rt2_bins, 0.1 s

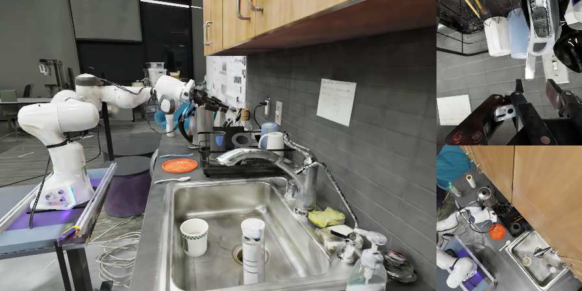R 656 111 368, 87 -32 -37, 40 90 16, 35. Camera 374 -1026 556, 20 93 -30, 98 -21 -1

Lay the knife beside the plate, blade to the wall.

0 128 128 128 128 129 128 152
